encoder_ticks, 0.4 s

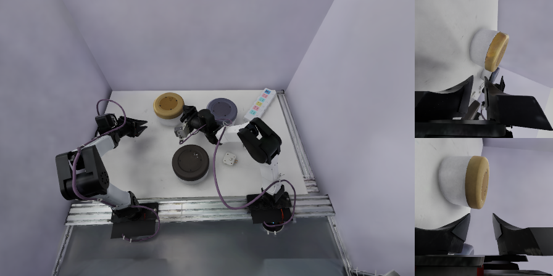R joints 40 118 65 39 -10 -93, 453 61 138, 63 74 -23, 14 18 97, 57. L joints 14 92 46 7 35 -65, 403 277 118, 76 -41 -50, 45 -23 86, 29. Camera -135 6 857, 51 -5 -86, -8 -100 2
2499,3396,2793,2495,1934,992,57,2211,3089,2572,2123,2450,1307,29

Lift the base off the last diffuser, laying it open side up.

2482,3335,2813,2385,1875,995,58,2184,3049,2570,2157,2458,1445,30
